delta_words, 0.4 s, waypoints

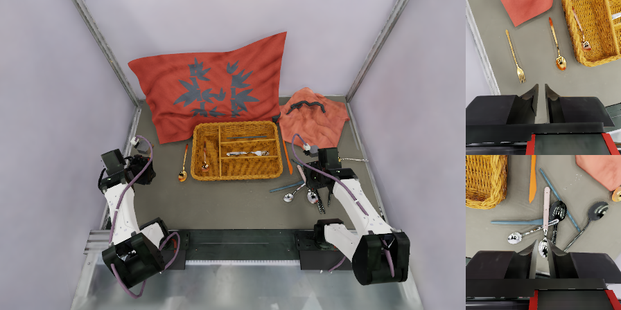R 280 885 376, -12 87 47, 97 0 24, 20. L -355 825 402, 19 71 68, 96 -1 -26, 15. Camera 963, -3 86 50, 100 4 0

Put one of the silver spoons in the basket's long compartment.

R right 8 down 51 cw 1 open 1 L right 0 tipaway 0 open 1
